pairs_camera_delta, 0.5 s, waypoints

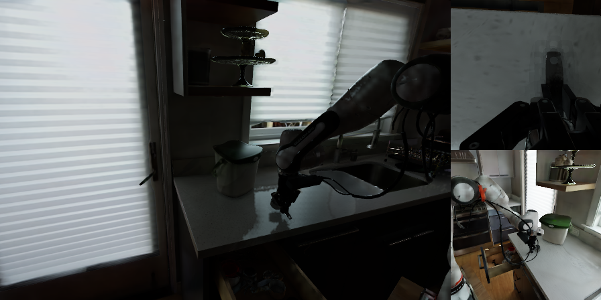R 251 254 931, -1 96 28, -93 10 -36, 18. Camera 543, 3 -96 -29

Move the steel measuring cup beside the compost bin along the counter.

position x=+4 y=+14 z=+2 rotation rx=+0.5 ry=+1.4 rz=+1.7 grip=-18
